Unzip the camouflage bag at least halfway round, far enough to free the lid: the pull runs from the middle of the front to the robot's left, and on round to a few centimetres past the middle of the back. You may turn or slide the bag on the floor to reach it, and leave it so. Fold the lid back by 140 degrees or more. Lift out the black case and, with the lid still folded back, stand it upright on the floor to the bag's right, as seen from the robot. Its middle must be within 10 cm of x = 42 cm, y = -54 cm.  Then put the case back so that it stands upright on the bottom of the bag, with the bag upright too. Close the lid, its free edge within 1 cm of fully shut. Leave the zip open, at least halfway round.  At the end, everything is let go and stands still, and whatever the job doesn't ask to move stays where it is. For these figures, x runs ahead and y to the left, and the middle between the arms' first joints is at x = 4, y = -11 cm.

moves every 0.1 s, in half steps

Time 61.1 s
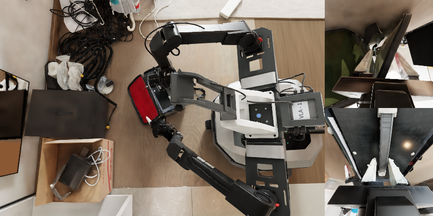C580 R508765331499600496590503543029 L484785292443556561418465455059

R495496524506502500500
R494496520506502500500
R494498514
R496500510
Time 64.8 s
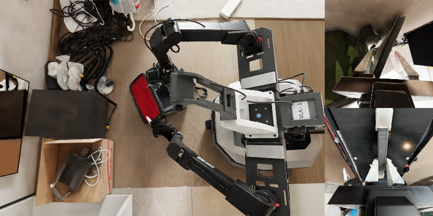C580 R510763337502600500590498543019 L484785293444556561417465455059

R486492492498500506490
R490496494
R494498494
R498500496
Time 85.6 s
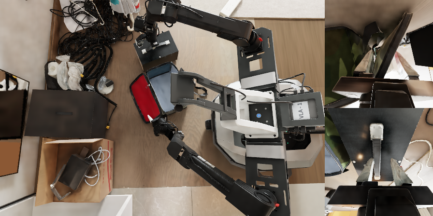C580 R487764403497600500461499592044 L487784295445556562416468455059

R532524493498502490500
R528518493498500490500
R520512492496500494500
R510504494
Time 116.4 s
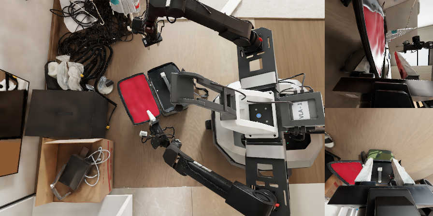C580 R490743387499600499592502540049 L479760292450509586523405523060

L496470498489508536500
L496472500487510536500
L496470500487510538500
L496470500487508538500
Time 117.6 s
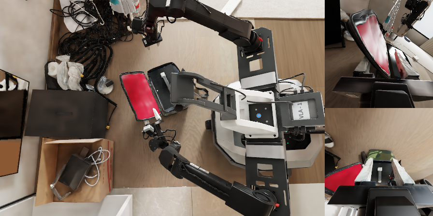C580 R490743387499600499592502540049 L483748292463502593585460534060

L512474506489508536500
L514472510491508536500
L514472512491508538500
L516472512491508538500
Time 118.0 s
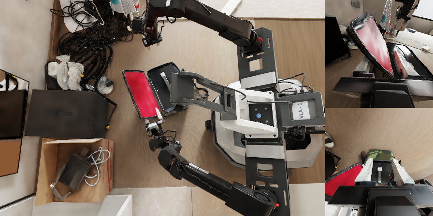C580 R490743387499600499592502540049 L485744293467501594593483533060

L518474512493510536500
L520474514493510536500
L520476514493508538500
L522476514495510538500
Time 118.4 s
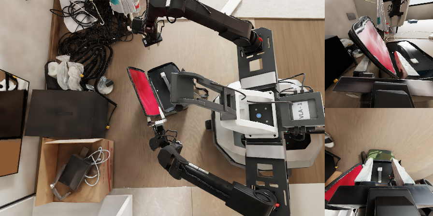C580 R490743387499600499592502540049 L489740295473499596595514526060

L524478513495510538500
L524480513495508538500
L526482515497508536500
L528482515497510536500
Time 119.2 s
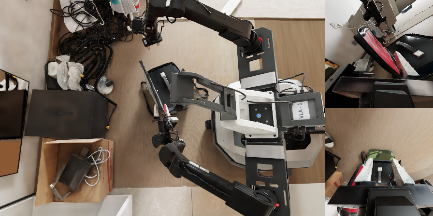C580 R490743387499600499592502540049 L500735300487494599575565514060

L534492517503510538500
L536494517503508536500
L542502519503508536500
L546504521503510536500
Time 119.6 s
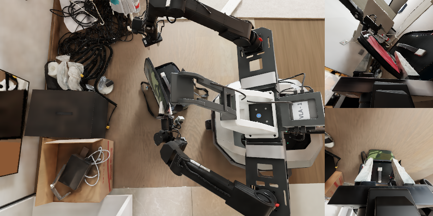C580 R490743387499600499592502540049 L506734303494491599554583511060

L548508521503510536500
L550510523503510536500
L557522527503510536500
L563530529503510536500
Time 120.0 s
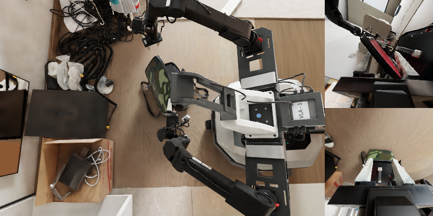C580 R490743387499600499592502540049 L515736307502489599533594510060

L565542529499508532500
L563548527497508526500
L548540521496506518500
L538544517494502518500
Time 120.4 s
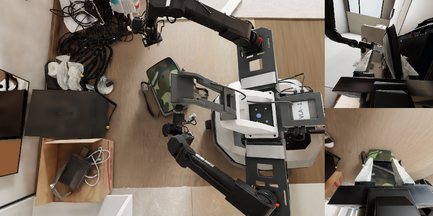C580 R490743387499600499592502540049 L527746311510492599512599506060

L530548517492500520500
L528546515492500516500
L522530512494500508500
L522514514494500508500
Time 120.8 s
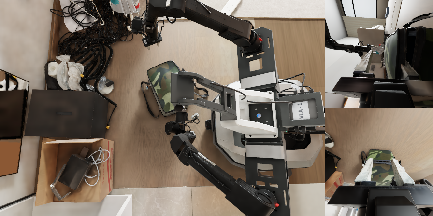C580 R490743387499600499592502540049 L531754313509499600502600501060

L524504515494498510500
L526500515496500510500
L520498512
L514498508498500504500
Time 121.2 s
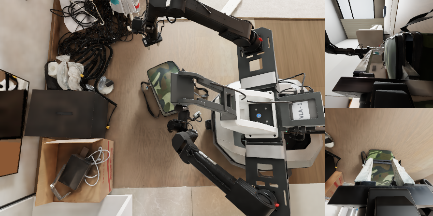C580 R490743387499600499592502540049 L534754316508502600496600498060

L516500508496500504500
L520498510496500506500
L518498512498500506500
L518498512498500504500
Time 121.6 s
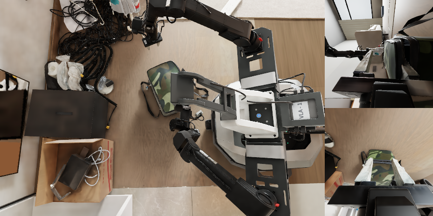C580 R490743387499600499592502540049 L537755317507505600493600495060

L512498508
L510498506
L506498502
L504498502
L504498502
L504498502
L504498502
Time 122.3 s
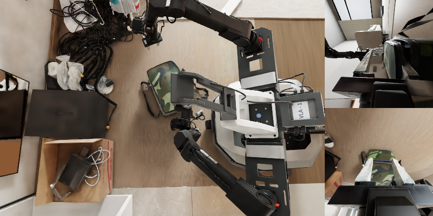C580 R490743387499600499592502540049 L538755318507505600492600495060

hold
hold
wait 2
L500504488
L497506476
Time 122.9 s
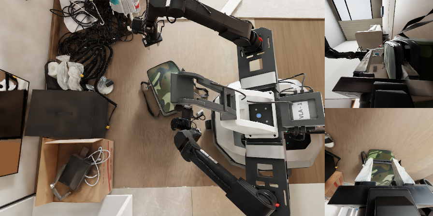C580 R490743387499600499592502540049 L538754317507505600492600495060

L493508460
L491506452
L485504444
L483502442
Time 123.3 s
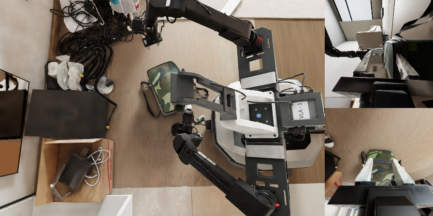C580 R490743387499600499592502540049 L540755309509505599492600496060

L485498438
L485496440
L487496460
L487478448
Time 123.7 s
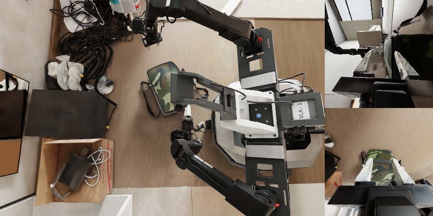C580 R490743387499600499592502540049 L539755301508505600492600495060

L486456428
L483468444
L483490474
L494500494
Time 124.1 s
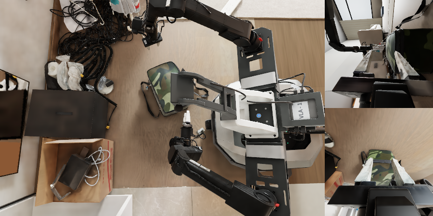C580 R490743387499600499592502540049 L536750291507506600492600495060

hold
hold
hold
hold
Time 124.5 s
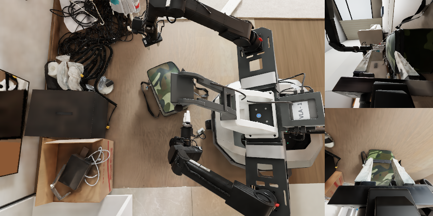C580 R490743387499600499592502540049 L536750291507506600492600495060

hold
hold
hold
hold
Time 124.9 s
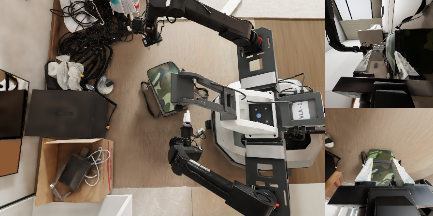C580 R490743387499600499592502540049 L536750291507506600492600495060

hold
hold
hold
hold
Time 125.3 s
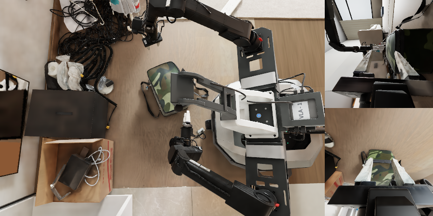C580 R490743387499600499592502540049 L536750291507506600492600495060

done
